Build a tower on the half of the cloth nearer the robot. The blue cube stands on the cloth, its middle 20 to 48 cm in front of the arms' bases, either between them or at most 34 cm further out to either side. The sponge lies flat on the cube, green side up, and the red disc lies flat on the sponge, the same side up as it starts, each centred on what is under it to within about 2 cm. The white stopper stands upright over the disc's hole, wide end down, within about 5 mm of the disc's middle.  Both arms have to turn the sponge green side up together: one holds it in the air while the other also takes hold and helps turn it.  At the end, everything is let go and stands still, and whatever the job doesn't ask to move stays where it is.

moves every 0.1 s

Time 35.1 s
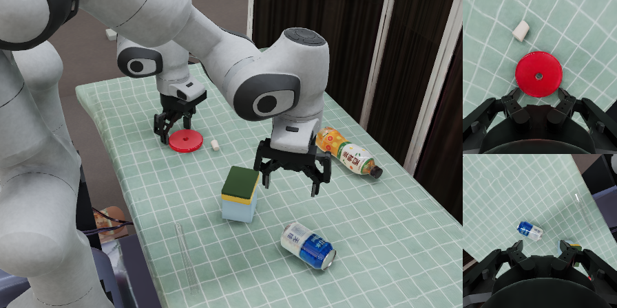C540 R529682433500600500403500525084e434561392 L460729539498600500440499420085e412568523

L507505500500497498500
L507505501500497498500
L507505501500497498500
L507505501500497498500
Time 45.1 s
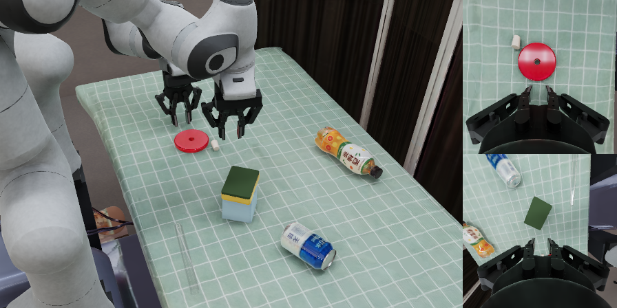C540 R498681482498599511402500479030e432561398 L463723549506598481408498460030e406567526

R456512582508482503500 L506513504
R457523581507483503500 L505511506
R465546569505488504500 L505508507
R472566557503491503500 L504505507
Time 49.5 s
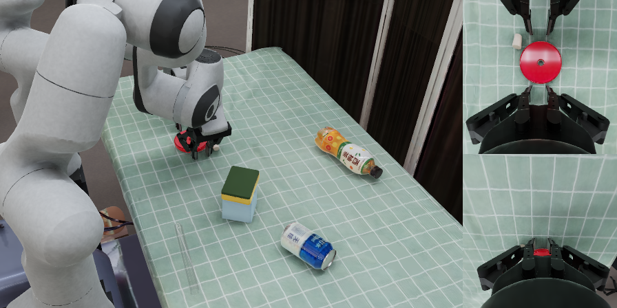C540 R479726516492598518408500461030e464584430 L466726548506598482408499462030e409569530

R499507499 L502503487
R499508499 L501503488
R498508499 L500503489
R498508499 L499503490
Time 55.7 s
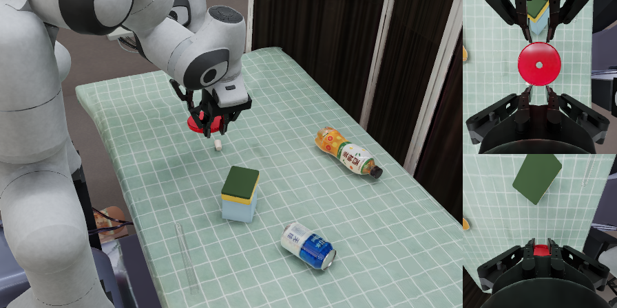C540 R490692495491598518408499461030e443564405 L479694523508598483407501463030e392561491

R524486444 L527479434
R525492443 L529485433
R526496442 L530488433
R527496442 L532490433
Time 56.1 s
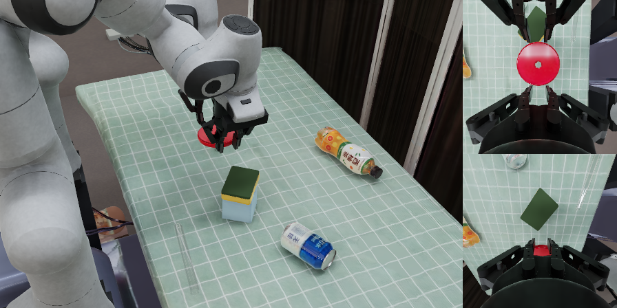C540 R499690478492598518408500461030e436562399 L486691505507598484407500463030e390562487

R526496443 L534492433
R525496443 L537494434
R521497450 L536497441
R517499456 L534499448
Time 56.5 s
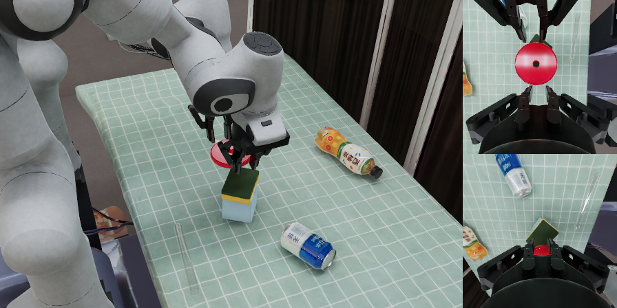C540 R508691460493598518408500461030e434561396 L493691487507598484407500462030e393562489

R509504469 L528504461
R503508480 L523509472
R498513490 L518513483
R496516497 L515515489
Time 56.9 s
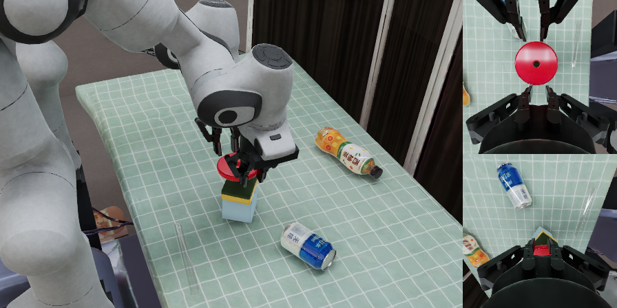C540 R511693453493598518408500461030e434561395 L497694480506598483407499463030e400562495

R497514500 L514510492
R498512502 L513504494
R498509504 L512498495
R499507504 L512495496
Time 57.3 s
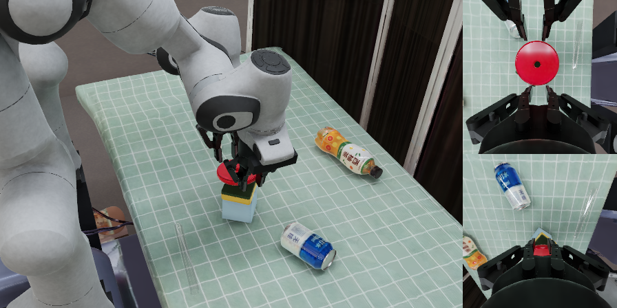C540 R511695452493598517408500461030e435561395 L497698480505598481407498462030e404563500

R499505504 L512493496
R499505504 L512493496
R498505504 L511494496
R498505505 L509495496
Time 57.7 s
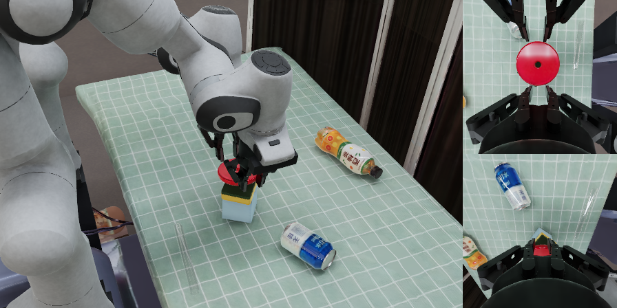C540 R511695452493598518408500461030e436561395 L498697480506598482407498462030e404563500

R498505505 L508496496
R498505505 L508496496
R498504505 L508496496
R498504505 L508496496
R499504505 L508496496
R499504505 L508496496
R499504505 L508496496
R498504505 L508496496
R498504505 L508496496
R498504505 L508496496
R499508505 L508499496
R499512505 L508502496
R499515506 L508504496
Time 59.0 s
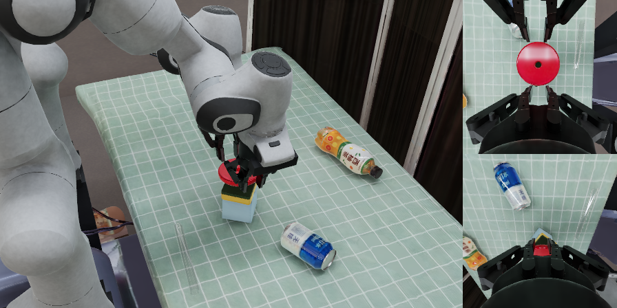C540 R511696452493598518408500461030e437561396 L498697480506598482407499462030e404563501

R499518506 L508507496
R499518506 L508508497
R499517507 L507508497
R498514507 L507507497
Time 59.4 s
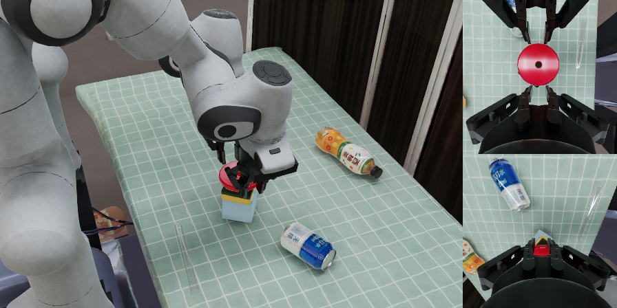C540 R511700452493598518408500462030e440562397 L499699480506598482407499462030e407564503

R498511507 L506506497
R499507507 L506503497
R499504507 L506501497
R499503507 L506500497
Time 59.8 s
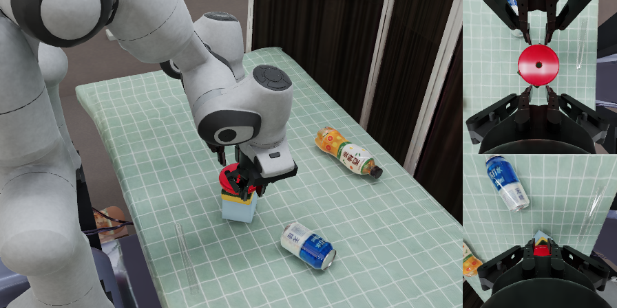C540 R511702452492598518408500462030e442562397 L499700480506598481407499462030e408564505

R499502507 L506500497
R501500503 L504501501
R502498498 L501502505
R504497493 L498502509
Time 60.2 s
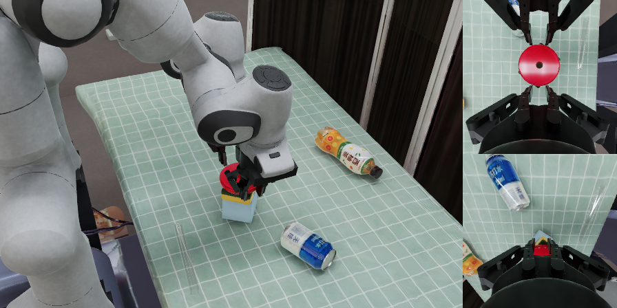C540 R511702453492598518408500461030e443562397 L500701480506598482408499462030e409564505

R506495488 L496501513
R507486485 L495491516
R507477483 L494482518
R505468482 L494472520
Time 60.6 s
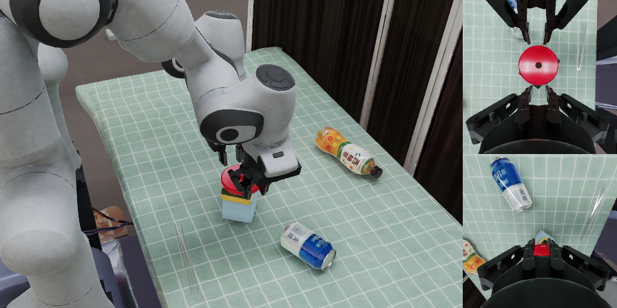C540 R513701452493598519408501461030e442562397 L500700480507598479408498461030e408564505

R502460482 L492462523504500500500
R500467482 L492467523506500499500
R498477481 L491476522506500499500
R497488481 L490486520505500499500
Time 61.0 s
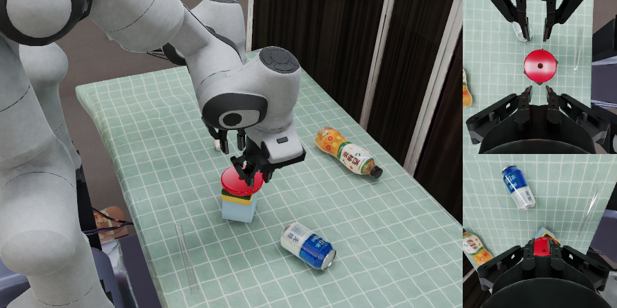C540 R514691453493598520408502461030e436561395 L500692481507598479408499461030e402562498

R497495480497500501500 L489493517504501500500
R496498480497501501500 L489497516503501501500
R496499480497501501500 L489498515
R497498481 L491497516503500500500
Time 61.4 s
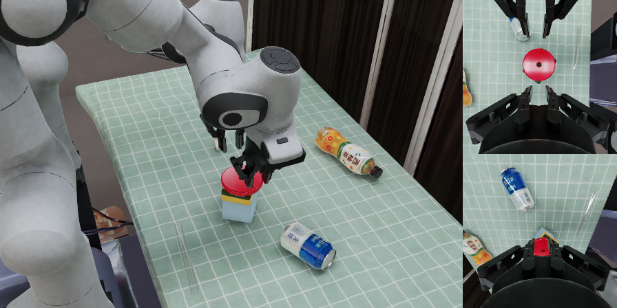C540 R514691451492598520408500462030e435561394 L499692482506598479408498461030e400562496

R498497485 L494496514503500499500
R499497490 L496496510503500499500
R500498494 L498496505
R500499498 L500497501
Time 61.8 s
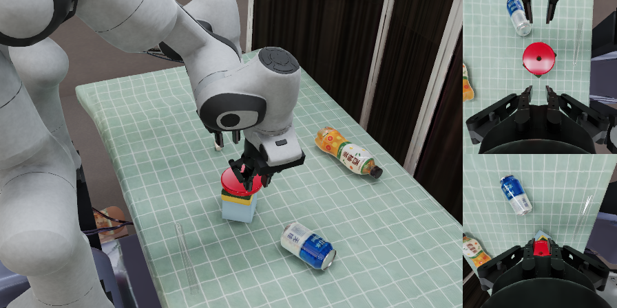C540 R513690448493598518408500462030e432560393 L497691486507598482408499461030e398562493

L501499499
R501502501 L502501497
R501502502 L501502497
R501502502 L501502497
R501502502 L502502497
R501502502 L502502497
R501502502 L502502497
R501502502 L502502497
R501502502 L502502498
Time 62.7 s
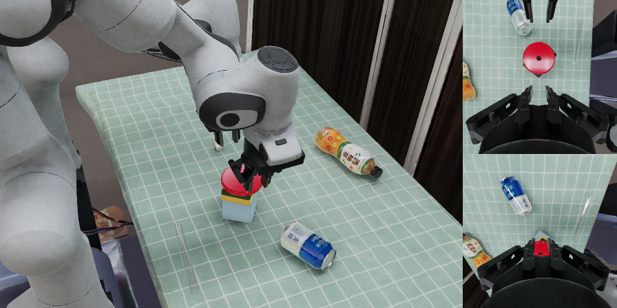C540 R513690447493598518408500461030e432560393 L497690486507598483408500461030e397562492

R502492500 L501495503502500501510
R502481499498500500500 L500488509505501502510
R507468488493500498500 L497497528515502504509
R512457477488500495500 L494507546525503507500
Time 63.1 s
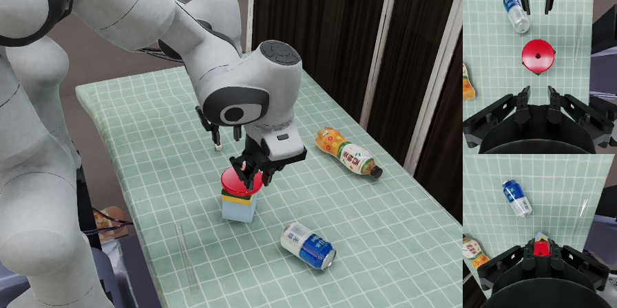C540 R514688446492599515408499461030e431560393 L497690487505599485407499463040e397562492

R513455473487500493500 L492516557530502509500
R507466480491500494500 L494516547524501507500
R504472483492500495500 L496520541521501507500
R500483489494500497500 L499517534517500506500
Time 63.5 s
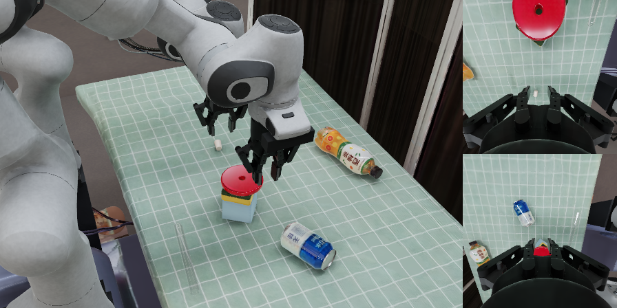C540 R518678439498600502408499461030e424560391 L493696504496598518405502468040e402562498

R499489494496500498500 L498522541521500508500
R499493498 L502518532516500506500
R499494499 L501524542521500508500
R499494499 L500533545523501508500
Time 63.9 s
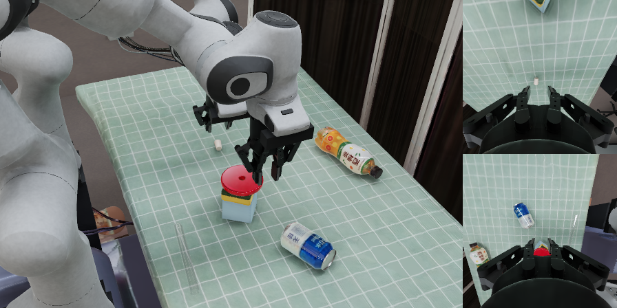C540 R518677438499600500408499461030e423560391 L490701514490593535404501471040e409565511

R499494499 L499540549526501509500
R499494500 L502543533518500506500
R499495500 L506542520511499503500
R499496500 L510527512507499500500
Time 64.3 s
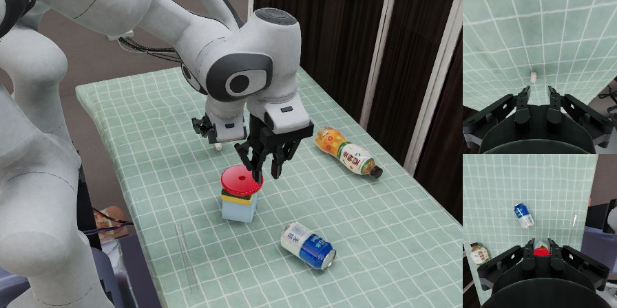C540 R517676438500600500408500461030e422560391 L487715524482583552404496473040e423574524

L513512510506499498500
L514499510506499496500
L514493511506499495500
R500502500 L512491511506499495500
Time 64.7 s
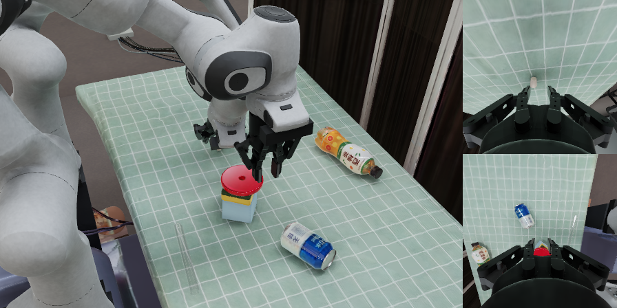C540 R517675438500600500408500461030e421560391 L488718525481583552404495473040e427577527

R500502500 L511492511506499496500
R500502500 L508494508505499497500
R500502501 L505496505503500498500
R499502501 L502498503
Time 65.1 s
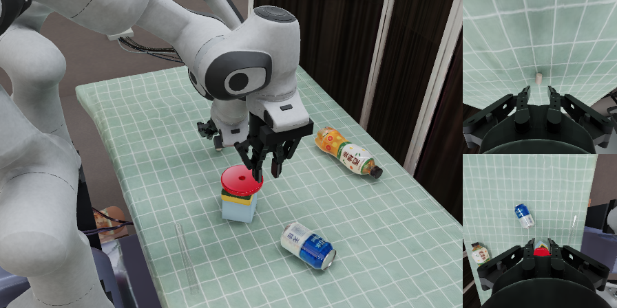C540 R518675438500600500408500461030e421560391 L490717527483581556404499472040e427578526

R500502501 L500499502
R499502501 L499499502
R500502501 L499499501
R500502501
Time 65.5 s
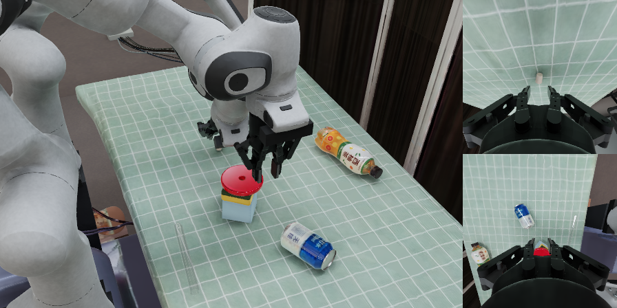C540 R517675438500600499408500461030e421560391 L490717527483581556404499472040e427578526

hold
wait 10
L499508499500503500500
L499517499500507500500
L500521499500508500500
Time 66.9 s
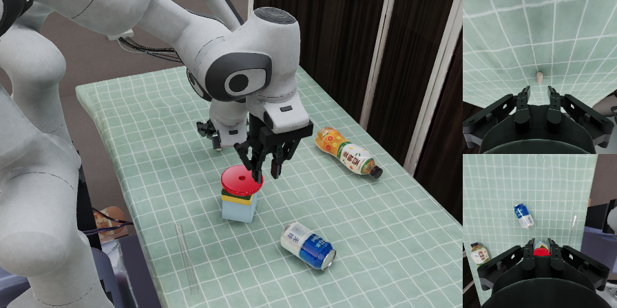C540 R517676438500600500408500461030e421560391 L490717528486580558403500476040e427577526

L499524498499506500500
L500523497498503500500
L502522496
L503521496
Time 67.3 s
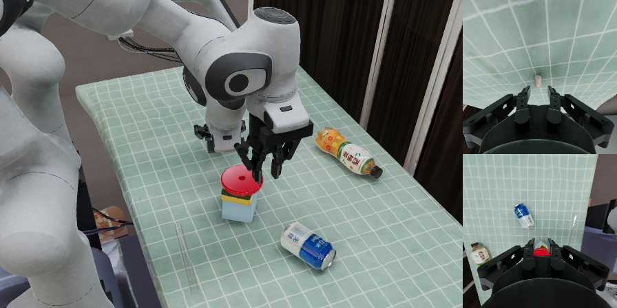C540 R517676438500600500408500461030e421560391 L489720528488580559402499481040e429578526

L503521496
L504519496
L505517496
L505514496
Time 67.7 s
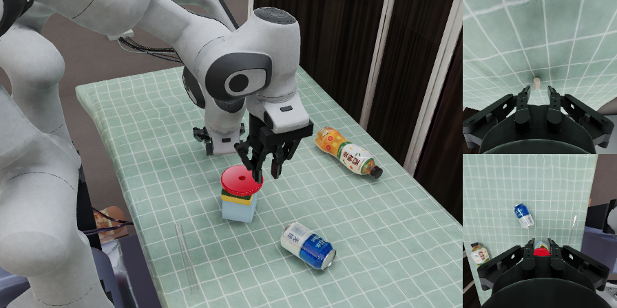C540 R517676438500600500408500461030e421560391 L489722528488580559402499482040e429579527

L506513496
L506512496
L506512496
L506511497
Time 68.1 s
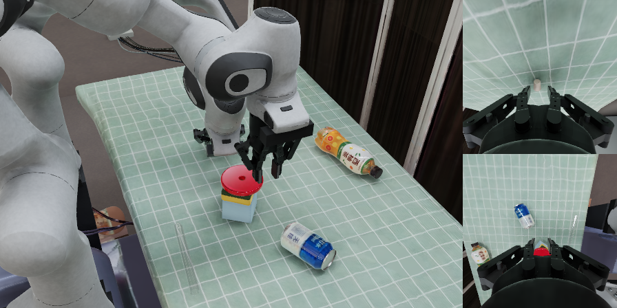C540 R518676438500600500408500461030e421560391 L489723528488580558402500481040e430580527

L505509498
L504506499
L502502500
hold
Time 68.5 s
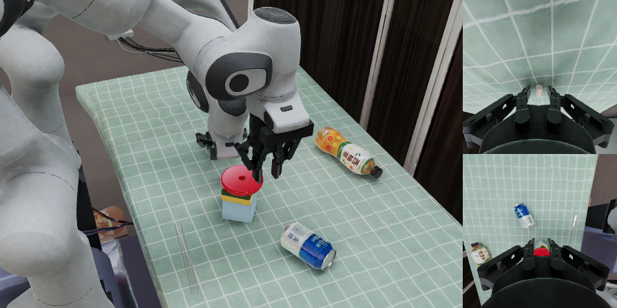C540 R518676438500600500408500461030e421560391 L490726527488581557402499480040e432582529

L500497501
L499497501
L499497501
L499497501
L499497501
L499497501
L499497501
L499497501
L499497501501501500471
L499497501501501500471
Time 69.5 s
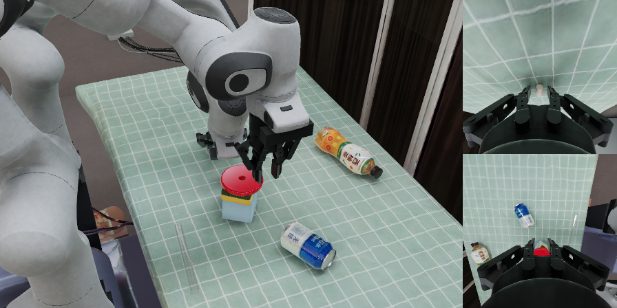C540 R518676438500600500408500461030e421560391 L491726527488581557402500480030e432582529

L499497500501500500473
L497498500500500500488
L497499500
L497499500
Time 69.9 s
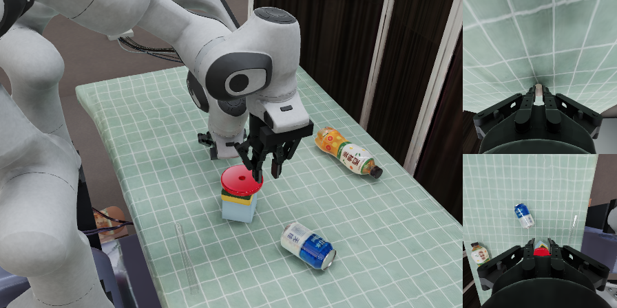C540 R518676438500600500408500461030e421560391 L491726527489581557402500481014e432582529

L497489500
L497479501
L498470500
L497465500
L496473501
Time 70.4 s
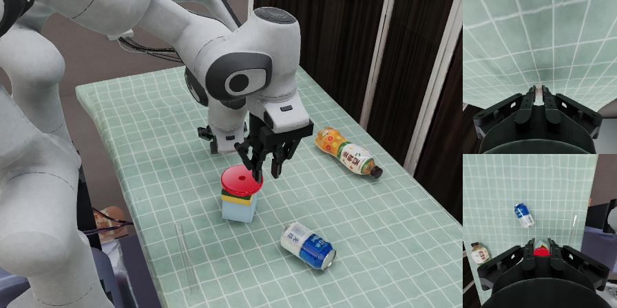C540 R518676438500600500408500461030e421560391 L491719527490581558402502480014e429578526

L495483502
L495493501498500503490
L495500499497500503490
L496502497496500503490
